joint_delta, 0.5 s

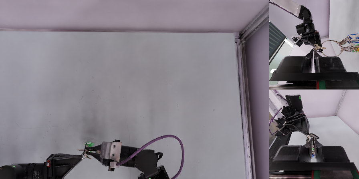R joints 26 92 43 47 -58 1, 299 -5 199, 12 99 -2, 99 -12 -2, 8. L joints -26 86 29 56 62 106, 270 23 217, 3 -100 0, 26 1 -96, 1. Camera 322 -140 1016, 20 0 -98, 2 -100 0

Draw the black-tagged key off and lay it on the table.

R500498498500499500496 L501489487502514500499
